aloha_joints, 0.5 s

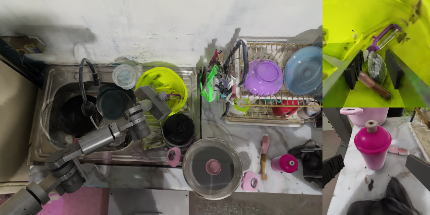R joints 81 -34 -39 -63 87 123 -103, 323 -683 268, 1 81 -59, 100 -4 -3, 96. L joints 31 105 -26 -33 -29 54 -19, 617 -86 200, 42 -40 -81, -73 -68 -4, 32. Camera 253 -77 1362, 26 1 -96, 2 -100 0
[0.547, 1.838, -0.447, -0.568, -0.513, 0.937, -0.332, 0.34, 1.420, -0.601, -0.685, -1.094, 1.510, 2.147, -1.793, 1.00]

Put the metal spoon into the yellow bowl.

[0.546, 1.819, -0.452, -0.628, -0.504, 0.981, -0.350, 0.34, 1.420, -0.601, -0.685, -1.094, 1.510, 2.147, -1.793, 1.00]
